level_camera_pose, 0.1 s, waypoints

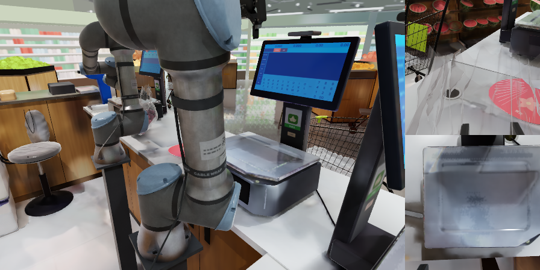R 136 -27 801, 10 99 8, 58 1 -81, 87. L -354 285 1452, 87 34 -36, -38 -1 -93, 36. Camera 522, 0 35 94, 100 1 0
R534493450510599508558501419087 L412571613587534464462499407036

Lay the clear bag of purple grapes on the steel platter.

R535492446510599507558500418087 L412571613587535464462499407036
